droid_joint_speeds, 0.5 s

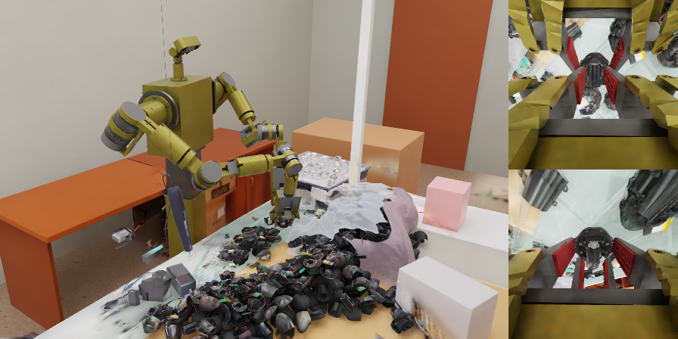R joints -41 98 -144 51 62 -81 -74, 481 -56 23, -22 43 -88, -89 -46 0, 54. L joints -133 -114 155 -62 -28 88 -8, 474 -43 52, 11 -21 -97, -88 -47 0, 26. Camera 941 -1679 874, -32 88 -34, 94 34 0

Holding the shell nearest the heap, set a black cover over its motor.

[0.00, 0.00, 0.00, 0.00, 0.00, 0.00, 0.00, 0.40, -0.37, 0.28, -0.19, 0.12, -0.64, 0.20, 1.76, 0.65]
